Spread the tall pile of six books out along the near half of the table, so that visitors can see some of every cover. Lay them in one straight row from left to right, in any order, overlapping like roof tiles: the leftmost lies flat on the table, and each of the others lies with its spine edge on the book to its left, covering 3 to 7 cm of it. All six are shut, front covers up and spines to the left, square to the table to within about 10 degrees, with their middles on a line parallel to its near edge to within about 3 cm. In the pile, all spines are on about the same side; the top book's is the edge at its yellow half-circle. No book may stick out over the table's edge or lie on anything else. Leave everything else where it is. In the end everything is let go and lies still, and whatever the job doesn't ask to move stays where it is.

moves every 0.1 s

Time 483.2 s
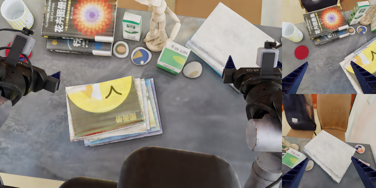C579 R573726319500557582600498501104e569723213 L435729313521582553593500463103e404708231

R496508492496495500500 L509503502496497500500
R492516485492490500500 L517505505492495499500
R490523478488487499500e536492492 L525507508489494499500e495485537
R486526473486484499500e542489491 L527511508486492499500e496481541
R482528470486483498500 L527514506486493499500
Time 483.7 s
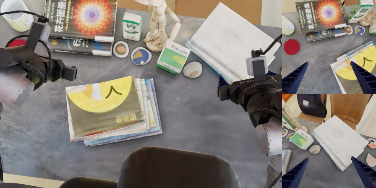C579 R566736309483571568597500524104e580720211 L445733316517590539597492476103e404703246

R479527470486483499500 L526514506486492499500
R475525468486483500500e523490499 L526516506486492499500e509485534
R474524468487484499500e525489500 L524517505486492499500
R471524466486483498500 L522518503486491499500
R469523464486483499500 L522519502486491498500e515491524
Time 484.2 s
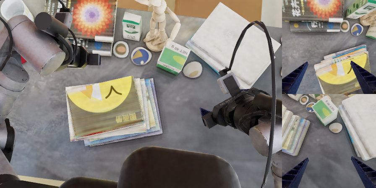C579 R552749292466585540585509552104e589716212 L459742318516597518599485495103e412699262

R468522465487483500500e513492510 L520520501486492499500
R467522463486483500500e515490513 L518521501487492499500
R465521463489486499500 L520523500488493499500
R462521462492489499500 L518525500488492499500e513491516
R454520459495493500500e494504496 L517527499488492499500e511489515
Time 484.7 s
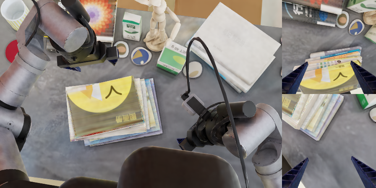C579 R533760272460591514571520568104e589716214 L469754318518598497598483513103e422697271

R449519458496496500500e493504494 L513530500488493500500
R443518456497495500500 L516532497488493499500
R437517455498495501500 L515532497488492499500
R446513461498496501500 L510527498490493500500e519494511
R458510469497497500500e483506504 L507522498492495500500e514492510
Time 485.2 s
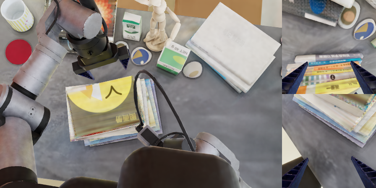C579 R505769252460591508567523571104e579720210 L477769317521596480595485528103e432696276

R479505484e495501507 L501512500496497501500
R495501496 L500503499
hold
hold
hold
R501508511501498500500 L496510499500498500500
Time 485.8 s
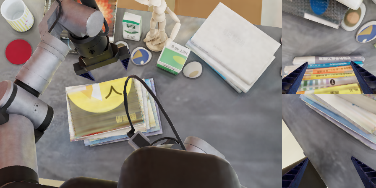C579 R501770250460591506565524572104e577721213 L477771317521595478594486530103e434695277

R503516521501496500500 L493520499500495500500
R503515520 L495519493500497501500
R501510516e503497516 L500511489
R500505510500499500500e506496514 L499505488499497500500
R505503507501497499500 L494502488499493501500
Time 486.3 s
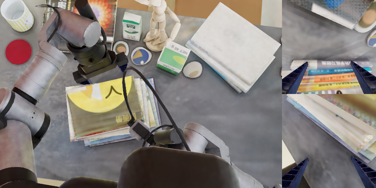C579 R502775258460591506562523575104e579719219 L475777313522596480592487537103e431699274

R505502503502496500500 L493501490499493501500
R506501502502497500500 L494502489498494501500e485500494
R506500502501497500500 L493503487497493502500e485500494
R506500503501497500500 L492504485497493502500
R506500505502497500500 L494504485498493502500
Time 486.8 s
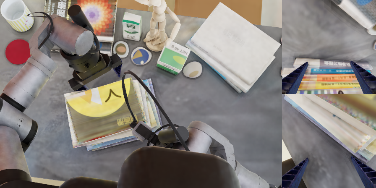C579 R505776258460591504557521579103e582718220 L472777310522596482586490550103e424700270

R505500506503497500500 L494503485498493502500
R505500506503497500500 L495503484497493501500
R505500506503497500500 L495504484497493501500
R505500507502497500500 L496503484497493501500
R504499507502497500500 L496503484497493501500e487500491
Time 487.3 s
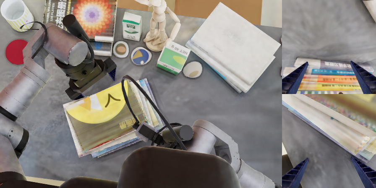C579 R508776259460592504552519583103e585717220 L469777305521596484578493562103e418701265

R504499508503498500500 L497503484497493500500e487499491
R504500508503497501500 L497503483498494501500
R504500508503497501500 L497503483498493501500
R504499509503497500500 L498503483497493500500
R503499509502497500500 L498503484497493500500
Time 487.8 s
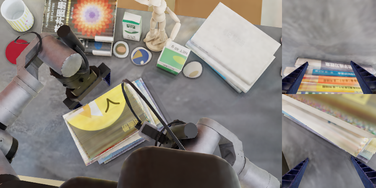C579 R511777261460592504547516587103e587715221 L466778300522596485569496572102e413702260

R503499510502497500500 L498502485498492501500
R502499511503497500500 L499502485498492501500
R501499511503497501500 L499502485498492500500
R500499511503496501500 L498502485498492500500
R500499512503496501500 L498502484498491500500
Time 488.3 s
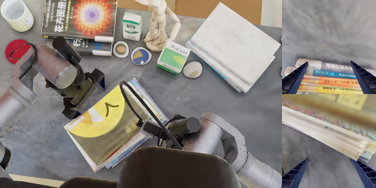C579 R513778265460592504541513590103e589714224 L463779295521597487557498582102e408703254

R499499513503496501500 L498501485498491500500
R498499513503496501500 L498501485498491500500
R497498513503496501500 L498501487499491500500
R496498513503496501500 L498501487499492500500
R494498514504497501500 L498501487498492499500
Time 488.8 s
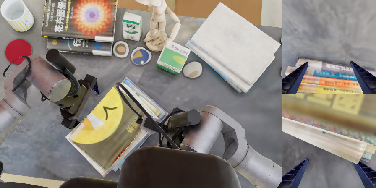C579 R513778269461592504534510594103e589713228 L460779290522597490542500591102e404703247

R492498514503497501500 L498501488498492499500
R491498512503496501500 L497501489499492500500
R490498511503496501500 L498500490499493500500
R491498507502498501500 L500500493499496499500
R493497504 L502500496
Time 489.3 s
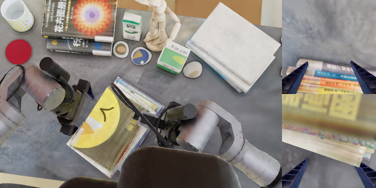C579 R512779274461592505530507595103e587713231 L458779287522597491531501595103e402703242

R494497502 L503500497
R495497501 L504500497
R495497501 L504500498
R495497501 L504500498
R495497501 L504500498
R495497501 L504500497
R492497505501498502500 L501500495499497499500
R489498508502497502500 L498500493499494500500
R487497510502496502500 L497500492499493500500
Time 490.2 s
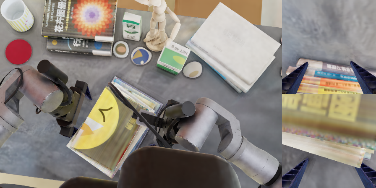C579 R511779275461592505527506596103e586713233 L457779285522597492525502597103e400703240

R487497509502496502500 L497500493500494499500
R486497509502497501500 L496500493500494499500
R485498509502497501500 L495500494499494499500
R484498508502497502500 L495500495499495499500
R484498507502497502500 L495500496500495500500
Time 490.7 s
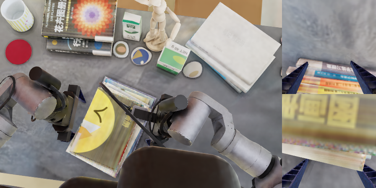C579 R507779279461592505523504597103e582713237 L453779283523597494515503599103e398701235

R483497507502497502500 L490497497500495500500
R483497507502497502500 L486493500500497499500
R483497506502497502500 L479492502500497500500
R483497505501498502500 L475492503500496501500
R482497505501498503500 L473494502500497501500
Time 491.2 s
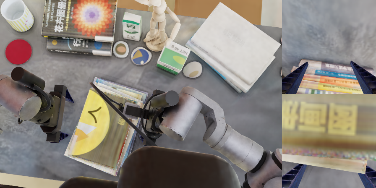C579 R501779283461592506519502598103e577712240 L444776283524597495509503600103e393697231

R482498504502497504500 L472496502
R481498503502497504500 L471498502
R481497503501498503500 L471499502501500501500e494493490
R480497503501498504500 L470499502502501501500e495494490
R480497502502497504500 L471499501
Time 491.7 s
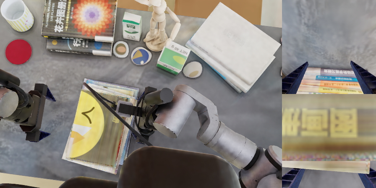C579 R495779285457590506516501599103e574713242 L430775283523597496510502599103e390692227

R480497501501498504500 L469499502501501501500
R479497501501499505500 L469499502
R477496501501499505500e495497507 L469500502501501502500
R478496501501499505500e495496509 L468500502
R479496502501499505500 L474500501501501501500
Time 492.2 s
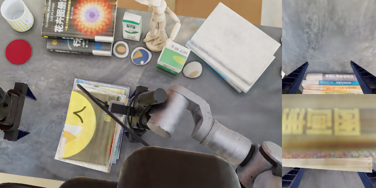C579 R488780286453588507515500599103e571712244 L414774284521598497514500599103e387688225

R480497502501499504500 L478500501
R477496502501499505500 L489500500
R477495501501500505500 L496500500
R478495501500500505500
R478496501500500505500e494495509
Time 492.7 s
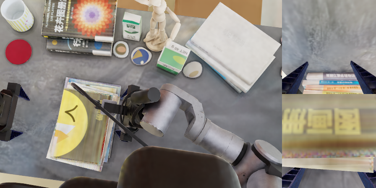C579 R480780287449586507514501599103e567712245 L410774284520598497514500599103e386687225

R478496501501500505500e495494510
R479496502502499504500
R480496501501499504500
R478495501500500505500
R478495501500500505500
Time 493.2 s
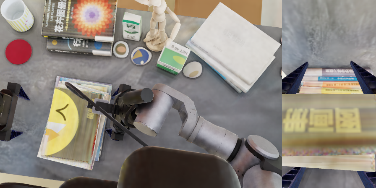C579 R473780288445583508514500599103e564711247 L410774284520598497514500599103e386687225

R478495501501500505500e493494509
R478495501501500505500e494493510
R479495502501499504500
R485496500
R490495499
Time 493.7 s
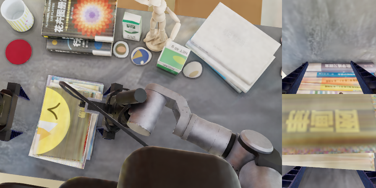C579 R467779288442581508514500599103e562709250 L410774284520598497514500599103e386687225

R493496499
R493496499
R493496499
R493496499
R493495499
R494495499
R510490497501501502500 L508500500
R527485495501503502500 L516499500
R542485496501507501500 L520499499
R544482498502510502500 L520499499
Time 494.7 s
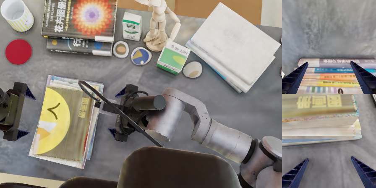C579 R480774288441579515522499598103e575710245 L416774284521598498513500599103e387688225

R542481499503514503500 L522501498
R540481501504517504500 L525503497
R538481500503518504500 L524502498
R538482502503519504500 L521501500
R536482504504519503500 L521500501
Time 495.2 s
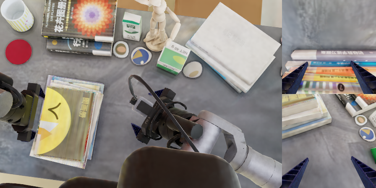C579 R501765290446574539553494584103e591711228 L426775284519598497513500599103e389691227

R535483504504518503500 L526499501
R532483506503518504500 L524499501
R532484507503519503500 L525499501
R529484510504519503500 L524499501
R526484511503519503500 L525499501
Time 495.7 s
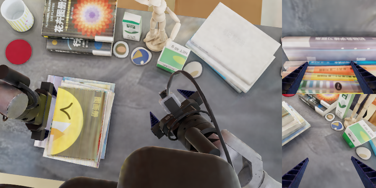C579 R518756294460568561579493560103e595713212 L435774285519598498513500599103e391695229

R518487510502516503500 L525500501
R512490508502512503500e487508486 L525499501
R506496504501506501500 L525495500
L526492501e510511507
L526494501e511512507
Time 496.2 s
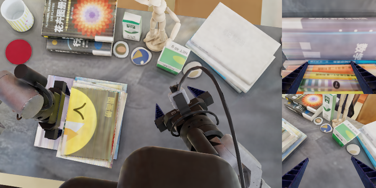C579 R523753297467566568587493548103e591715208 L445773285519598497513500599103e395699233

L525497502
L523499501
L523500500
L507489497
L493477495
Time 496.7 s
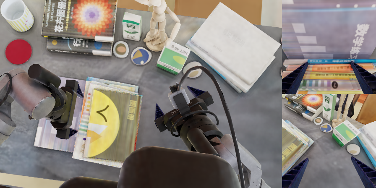C579 R523753297467566568587493548103e591715208 L453769285521598497514500599103e398701235

L491484498
L497496500
hold
hold
R502497504501501500500e499500500
R509488515503503500500e495503501
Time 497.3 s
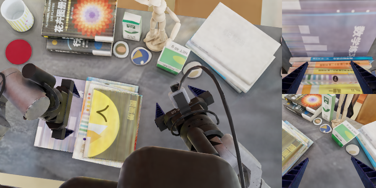C579 R524752299468565569588493547103e590716208 L451767285521598498514500599103e396699235

R519477528505506500500e489506503
R530468537506510501500e484508506
R541463539506513502500e480509507
R550461537506515502500e477509508
R556464531505516502500e476509508
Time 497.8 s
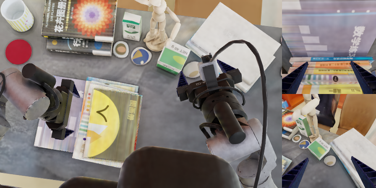C579 R544735317483558580596491527103e580720210 L451767285521598497514500599103e396699235

R558470522503515503500e475507508
R558478512501515504500e476506507
R553485504500514504500e478505506
R543491498499511504500e482504504
R532495496499508503500e486502503
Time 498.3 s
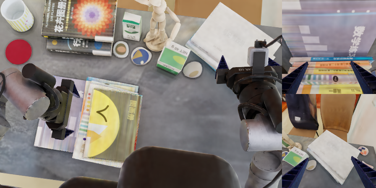C579 R570727320499557582600497504103e569723213 L451767285521598497514500599103e396699235

R519498497500505502500e491501501
R507499499e497501499
hold
hold
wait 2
L508503499
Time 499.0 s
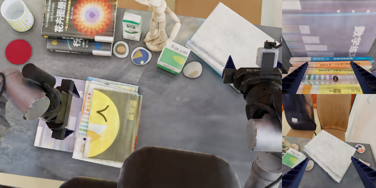C579 R573727319500557582600498501103e567723214 L452767285520598497513500599103e396700235

L516505498
L524505497
L525504496
L529504494
L528504495e509506511
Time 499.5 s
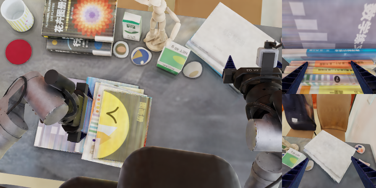C579 R573727319500557582600498501103e567723214 L463770283520598497513500599103e402705238

L528504495e509505512
L527504495
L527504495
L528504495
L527505495
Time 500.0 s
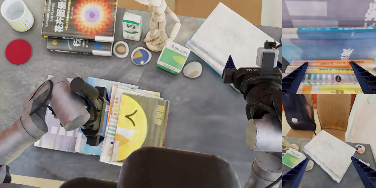C579 R573727319500557582600498501103e567723214 L475773280519598498513500599103e408708242

L527505494
L512493486e498498503
L497481479e483488497
L502489486
L515501494
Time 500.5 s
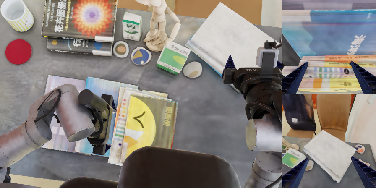C579 R573727319500557582600498501103e567723214 L480770274520598498513500599103e409709243

L525504502
L529504506
L530503509e520503522
L529504508e520500523
L530504509500501498500
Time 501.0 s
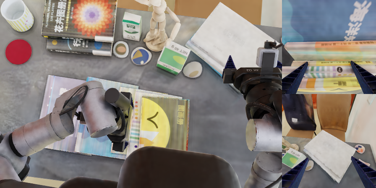C579 R573727319500557582600498501103e567723214 L494772277520598497513500599103e419712251

L530504509
L529503509500500497500
L530503508500500496500
L511493494
L494482480e487496499
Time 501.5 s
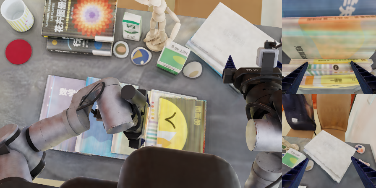C579 R573727319500557582600498501103e567723214 L504771277524597497513500599103e427714254

L493487484e488495500
L499496495
hold
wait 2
L509502497
L517505494
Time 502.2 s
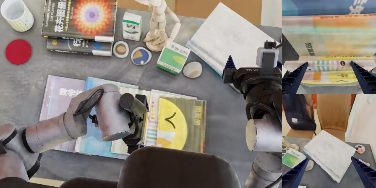C579 R573727319500557582600498501103e567723214 L505770274524597497514500599103e426713254

L523505498499500498500
L526505502499500497500
L527505505500500497500
L528504505500501497500e518500509
L527504506500501497500e518499509
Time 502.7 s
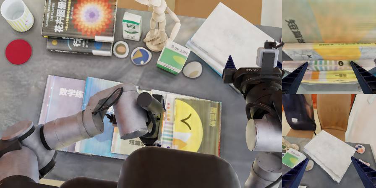C579 R573727319500557582600498501103e567723214 L519772275529596496514500599103e435715256

L527504506500500497500
L527505505499500496500
L528505505499500495500
L511492499500500497500
L495478493
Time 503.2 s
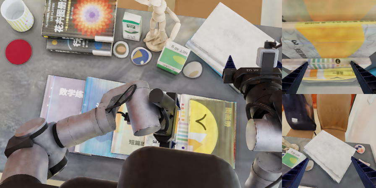C579 R573727319500557582600498501103e567723214 L528771275534594495514500599103e442715257

L502486494500500498500
L516499497
L524505497499500496500
L528505497499500494500
L528506497499500494500e512499503
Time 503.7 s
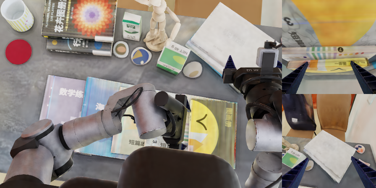C579 R573727319500557582600498501103e567723214 L538770273542591494514500599103e445716257

L529506496499500494500e512498504
L529505497499500495500
L529505496499500494500
L529504497500500495500
L529504497499500497500e519494507
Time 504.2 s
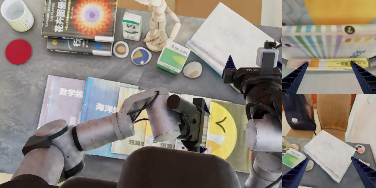C579 R573727319500557582600498501103e567723214 L554773271551586493514500599103e453716256

L518502498e511493509
L504501501
hold
hold
hold
L492491501
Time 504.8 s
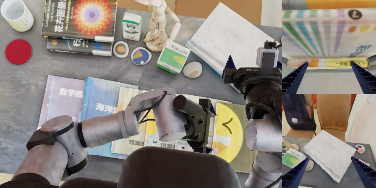C579 R573727319500557582600498501103e567723214 L556772271551586492514500599103e454714259

L484481502
L476472506501500502500
L470468507501500504500e478488518
L462463510502500505500e474485520
L454461511503501506500
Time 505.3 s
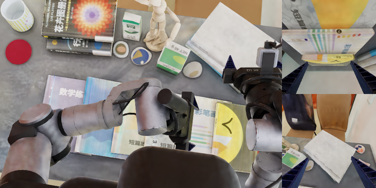C579 R573727319500557582600498501103e567723214 L539758274544590493514501599103e443709265

L451470511502501505500
L449480512502502505500
L446487512502503505500
L445489512502503504500
L443492512501503504500
